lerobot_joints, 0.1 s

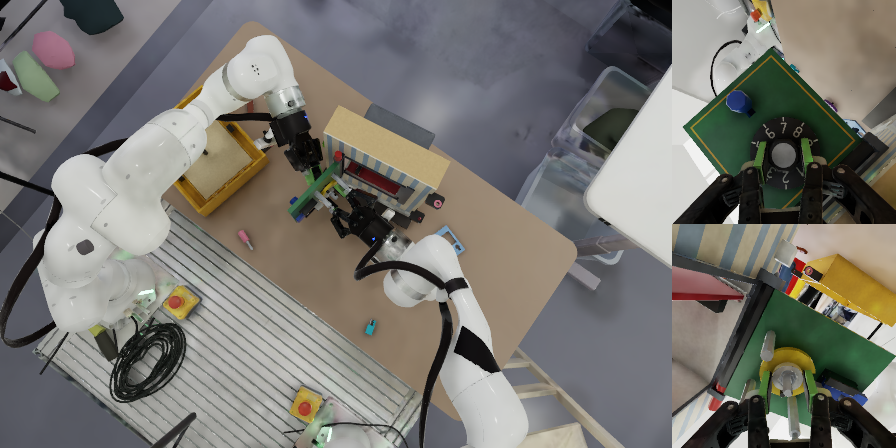R joints -44 50 78 -121 85 145 2, 531 28 190, 10 99 2, -86 9 -50, 33. L joints -32 34 33 -87 -75 69 -105, 539 91 189, -50 -81 -31, 61 -7 -79, 33. Camera 361 -111 1267, 11 8 -99, 59 -81 0
{"right_j1.pos": -44.0, "right_j2.pos": 50.3, "right_j3.pos": 77.5, "right_j4.pos": -120.7, "right_j5.pos": 85.0, "right_j6.pos": 144.9, "right_j7.pos": 2.4, "right_grip.pos": 41, "left_j1.pos": -31.8, "left_j2.pos": 34.5, "left_j3.pos": 33.2, "left_j4.pos": -87.5, "left_j5.pos": -74.6, "left_j6.pos": 68.7, "left_j7.pos": -105.4, "left_grip.pos": 40}

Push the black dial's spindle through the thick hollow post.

{"right_j1.pos": -44.0, "right_j2.pos": 50.3, "right_j3.pos": 77.5, "right_j4.pos": -120.7, "right_j5.pos": 85.1, "right_j6.pos": 144.9, "right_j7.pos": 2.5, "right_grip.pos": 6, "left_j1.pos": -31.8, "left_j2.pos": 34.4, "left_j3.pos": 33.2, "left_j4.pos": -87.5, "left_j5.pos": -74.7, "left_j6.pos": 68.7, "left_j7.pos": -105.4, "left_grip.pos": 0}
